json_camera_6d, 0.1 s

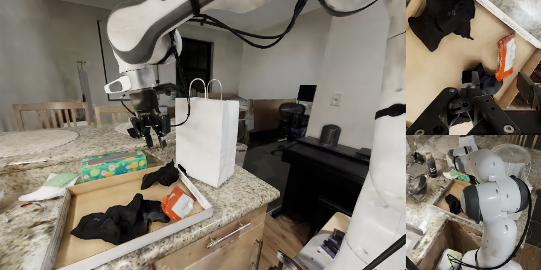R -146 30 515, 16 93 32, 89 0 -45, 50. Camera 401, 4 -95 -30
{"arm": {"position": [-0.146, 0.030, 0.515], "rotation": [0.421, -0.355, 0.835, 0.893, 0.000, -0.450], "gripper": 0.050}}

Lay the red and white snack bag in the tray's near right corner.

{"arm": {"position": [-0.147, 0.035, 0.525], "rotation": [0.416, -0.386, 0.824, 0.897, 0.023, -0.442], "gripper": 0.050}}
